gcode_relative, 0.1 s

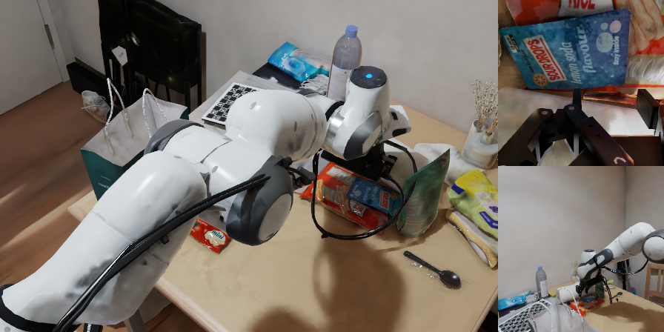R 834 -4 66, 26 -1 -96, -6 100 -3, 57. Camera -8 -330 971, 54 44 -72, 64 -77 0

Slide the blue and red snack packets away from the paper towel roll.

G91 G1 X0.0 Y0.0 Z0.0 A0.0 B0.0 C0.0 S58.2
